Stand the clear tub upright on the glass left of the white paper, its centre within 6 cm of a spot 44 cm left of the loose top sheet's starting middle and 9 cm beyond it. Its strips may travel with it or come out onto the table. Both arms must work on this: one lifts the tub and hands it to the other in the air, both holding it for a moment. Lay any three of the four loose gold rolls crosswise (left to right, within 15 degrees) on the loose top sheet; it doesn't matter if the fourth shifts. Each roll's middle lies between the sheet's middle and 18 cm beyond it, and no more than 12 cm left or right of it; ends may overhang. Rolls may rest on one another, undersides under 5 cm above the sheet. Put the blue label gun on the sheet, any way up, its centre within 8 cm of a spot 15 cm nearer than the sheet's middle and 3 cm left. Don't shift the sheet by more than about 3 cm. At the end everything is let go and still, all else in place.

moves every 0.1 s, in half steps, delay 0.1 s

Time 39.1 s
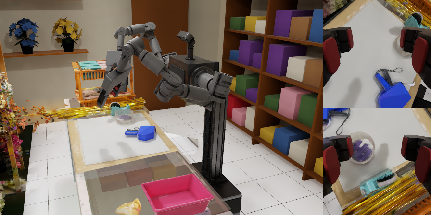C520 R417653754491586450402501518106e477551856 L418642679463575555561475575106e515594605 E500550

R495640462e439530474
R506634466e441532474
R510616472e449532477
R516588480e461526484
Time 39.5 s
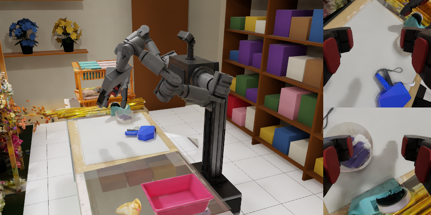C520 R417681746491586450402501519106e466556852 L418642679463575555561475575106e515594605 E500550

R512552490e478516490
R506520496e491506497
hold
hold
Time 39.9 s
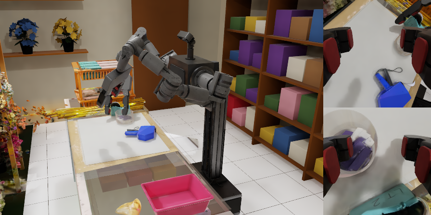C520 R419691744491586450402501518106e461560849 L418642678463575555561475575106e515594605 E500550

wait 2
R500500500500500500495
R500500500500500500495
R500498500500500500492
R500498500500500500492
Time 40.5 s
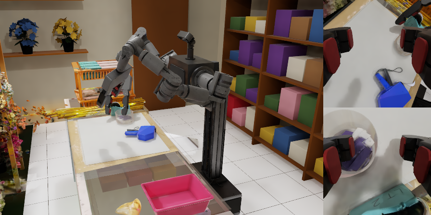C520 R419691744491586450402501518099e461560849 L418642678463575555561475575106e515594605 E500550

R500500500500500500492
R500500500500500500492
R500500500500500500492
R500500500500500500492
